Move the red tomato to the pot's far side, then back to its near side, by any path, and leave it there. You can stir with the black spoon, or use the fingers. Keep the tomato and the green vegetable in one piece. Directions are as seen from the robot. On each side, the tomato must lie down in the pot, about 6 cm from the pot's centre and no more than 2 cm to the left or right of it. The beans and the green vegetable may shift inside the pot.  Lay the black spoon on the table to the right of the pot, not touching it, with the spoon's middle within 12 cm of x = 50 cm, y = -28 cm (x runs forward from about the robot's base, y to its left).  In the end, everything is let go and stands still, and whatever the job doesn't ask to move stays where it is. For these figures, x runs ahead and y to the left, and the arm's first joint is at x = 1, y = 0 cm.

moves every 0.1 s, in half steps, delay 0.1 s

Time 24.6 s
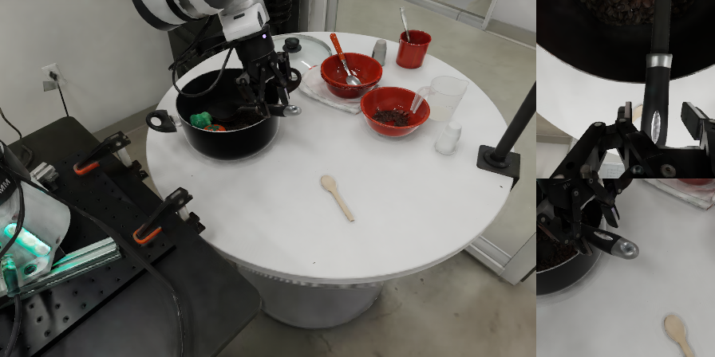C549 R501623407527593474569500573056e423473385

hold
hold
R496500500
hold
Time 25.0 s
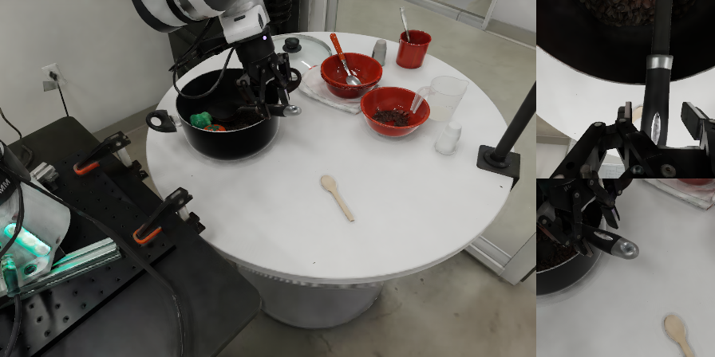C549 R501623407527593475568500573056e424473385

hold
hold
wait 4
R499498497500500500460
R498498499500500500460
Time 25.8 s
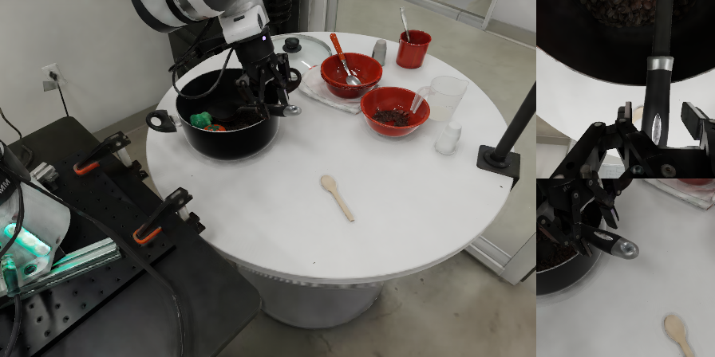C549 R501624407527593475569500573054e424473385

R500496500500500500460
R500496500500500500460
R500496500500500500466
R500496500500500500472
